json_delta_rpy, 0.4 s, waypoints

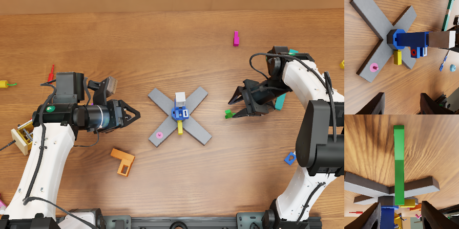R 335 -164 77, -11 60 -79, -99 -17 0, 42. L 279 135 182, 24 -70 -68, -1 -70 71, 36. Camera 21 36 913, 34 -1 -94, -2 -100 0

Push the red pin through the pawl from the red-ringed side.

{"right": {"position": {"x": -1.9, "y": 12.8, "z": -18.2}, "rotation": {"roll": 0.1, "pitch": 0.3, "yaw": -1.0}, "grip": 0.44}, "left": {"position": {"x": 0.1, "y": 0.4, "z": -0.2}, "rotation": {"roll": 0.1, "pitch": 0.0, "yaw": 0.1}}}
